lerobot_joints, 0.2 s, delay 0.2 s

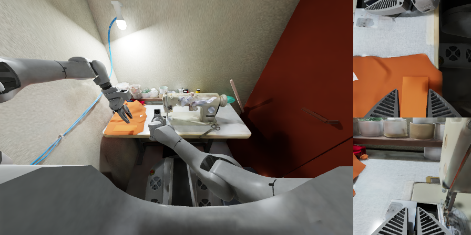R joints -64 15 -45 -71 25 -26 -47, 407 159 20, 87 9 -48, 10 -99 0, 12. L joints -10 62 105 -75 -20 11 -77, 300 356 96, 1 -21 -98, -100 -3 0, 45. Base. Camera -233 24 544, 78 0 -63, 0 -100 0
{"right_j1.pos": -63.9, "right_j2.pos": 14.7, "right_j3.pos": -44.7, "right_j4.pos": -70.6, "right_j5.pos": 24.7, "right_j6.pos": -26.2, "right_j7.pos": -46.6, "right_grip.pos": 10, "left_j1.pos": -9.8, "left_j2.pos": 62.1, "left_j3.pos": 104.7, "left_j4.pos": -75.1, "left_j5.pos": -19.5, "left_j6.pos": 11.1, "left_j7.pos": -76.9, "left_grip.pos": 37, "forward.pos": 0.0, "left.pos": 0.0, "turn_left.pos": 0.0}

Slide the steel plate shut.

{"right_j1.pos": -61.4, "right_j2.pos": 17.8, "right_j3.pos": -47.7, "right_j4.pos": -63.9, "right_j5.pos": 26.5, "right_j6.pos": -21.7, "right_j7.pos": -48.8, "right_grip.pos": 0, "left_j1.pos": -9.8, "left_j2.pos": 62.1, "left_j3.pos": 104.7, "left_j4.pos": -75.1, "left_j5.pos": -19.5, "left_j6.pos": 11.1, "left_j7.pos": -76.9, "left_grip.pos": 36, "forward.pos": 0.0, "left.pos": 0.0, "turn_left.pos": 0.0}
